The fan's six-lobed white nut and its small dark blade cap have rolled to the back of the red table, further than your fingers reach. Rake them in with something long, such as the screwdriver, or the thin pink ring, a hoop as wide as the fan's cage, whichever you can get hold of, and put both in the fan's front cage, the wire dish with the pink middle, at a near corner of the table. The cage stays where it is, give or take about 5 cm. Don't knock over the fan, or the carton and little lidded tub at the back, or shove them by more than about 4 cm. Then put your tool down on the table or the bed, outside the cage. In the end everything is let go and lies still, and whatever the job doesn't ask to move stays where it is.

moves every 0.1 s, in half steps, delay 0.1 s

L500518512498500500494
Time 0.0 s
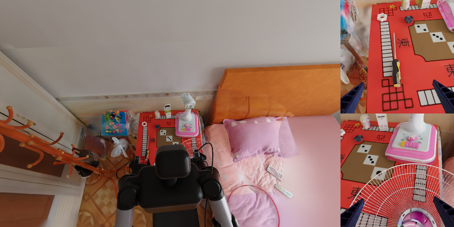C559 R535821345478557579597503525104e565759229 L430823334506557582600498494103e426760216

L501538524496500501494
L499560538492498501485
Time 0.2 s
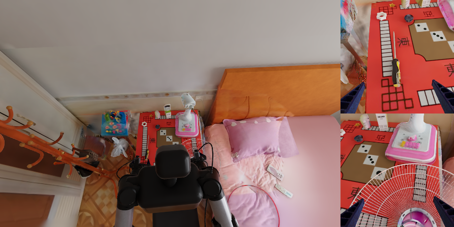C559 R535821345478557579597503525104e565759229 L430827337505559581600499494099e426764219

L500576546490498501488
L501584555490498503482
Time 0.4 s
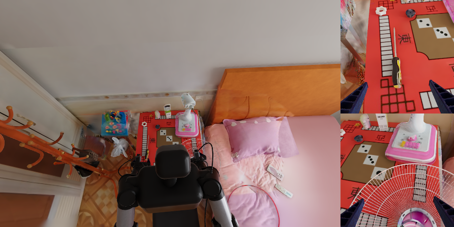C559 R535821345478557579597503525104e565759229 L430835341505562578600499495088e427770224

L500588557488498502487e485560579
L500590557488498500482e475552581
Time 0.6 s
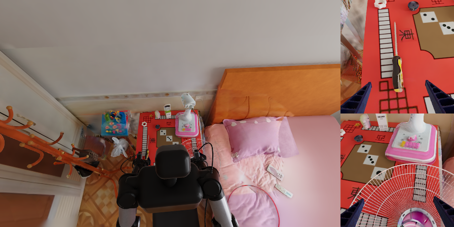C559 R535821345478557579597503525104e565759229 L430844347503565576600499497076e426776232

L502590557490500503488
L503584549492498501486
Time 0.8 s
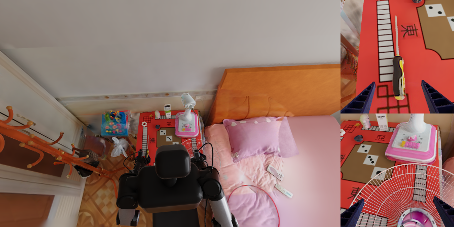C559 R535821345478557579597503525104e565759229 L430854353502569573600500497065e425781240

L502576543492498501491e488528571
L498560528e479516554
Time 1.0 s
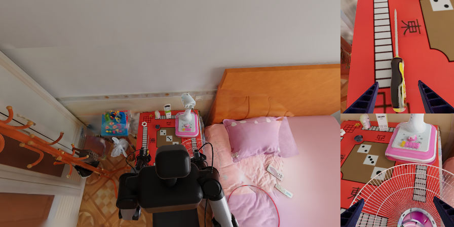C559 R535821345478557579597503525104e565759229 L430860356502570571600500498059e425784246

L501544520
L501524506
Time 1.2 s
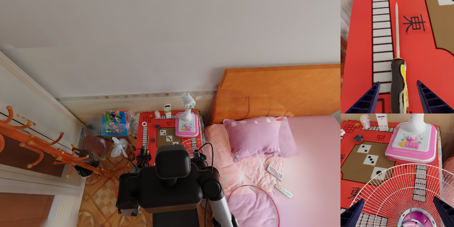C559 R535821345478557579597503525104e565759229 L430866359501571570600500498057e424785251

L502508502
hold
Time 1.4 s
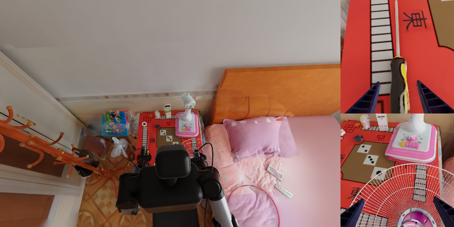C559 R535821345478557579597503525104e565759229 L430867359501571570600500498057e424786252

hold
hold
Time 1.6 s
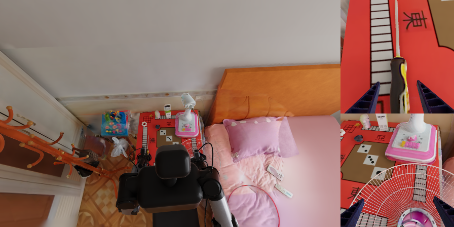C559 R535821345478557579597503525104e565759229 L430867359501571570600500498057e424786253

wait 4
L501516506
L500532514
L500536516
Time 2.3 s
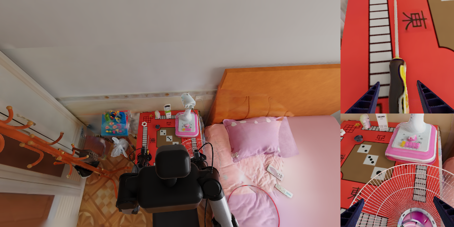C559 R535821345478557579597503525104e565759229 L430870361502571570600500498057e424786255

L498536516
L499520508500500500460e489502519
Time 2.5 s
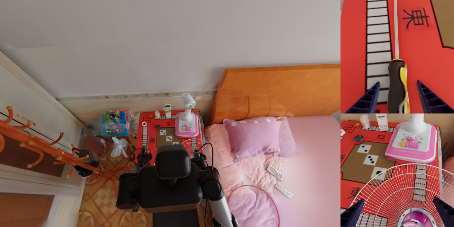C559 R535821345478557579597503525104e565759229 L430874363502571571600500498057e424787258

L498506500500500500460e485498506
L500502498500502500460
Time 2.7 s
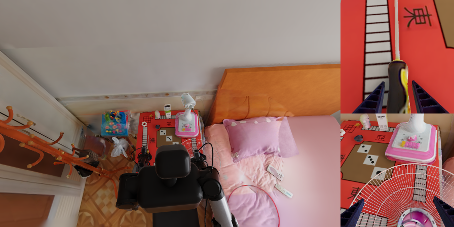C559 R535821345478557579597503525104e565759229 L430875363501571571600500498029e423787259

L500502500500500500472
L500500500500500500472
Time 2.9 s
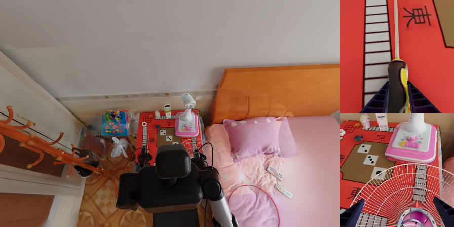C559 R535821345478557579597503525104e565759229 L430875363502571571600500498029e423787259

L500500498500500500472
L498486502
L497470506
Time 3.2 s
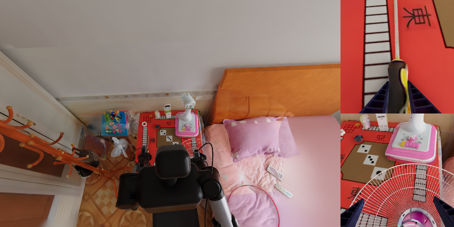C559 R535821345478557579597503525104e565759229 L430874363502571570600500498029e423787259

L498458518
L499454524
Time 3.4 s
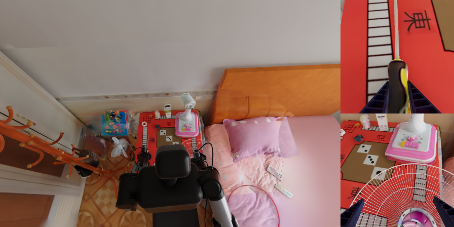C559 R535821345478557579597503525104e565759229 L429870364502571570600500498029e421787259

L496462526e470496512
L498470526e468496516
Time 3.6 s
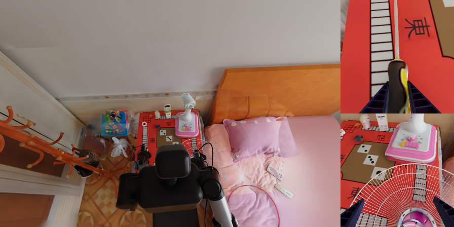C559 R535821345478557579597503525104e565759229 L429866367502571570600499499029e419786259

L500484514
L503492506
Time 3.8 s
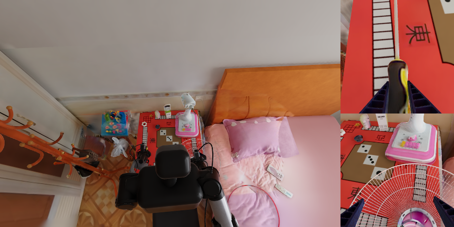C559 R535821345478557579597503525104e565759229 L429864368502571571600500498029e417786260

hold
hold
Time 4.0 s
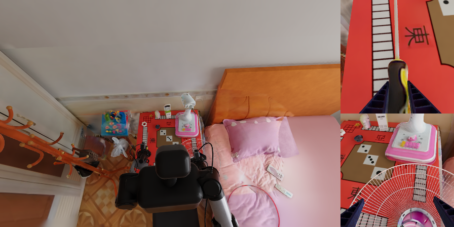C559 R535821345478557579597503525104e565759229 L429864368502571570600500498029e416786261

L496496514501506506490
L495492525502514514490
L490490543503522523490
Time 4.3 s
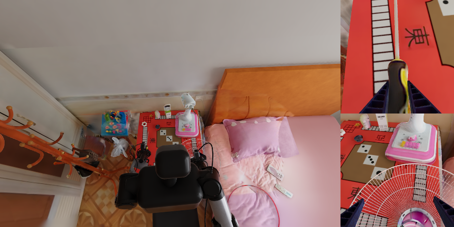C559 R535821345478557579597503525104e565759229 L428864371502570571600505493029e415786263

L489492551502528527490
L484488556502530531490
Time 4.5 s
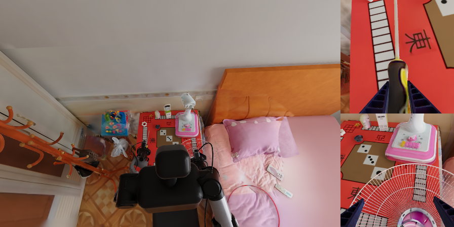C559 R535821345478557579597503525104e565759229 L427863376502570571597515483029e412785268

L486490557502530531490
L488488559502532531490
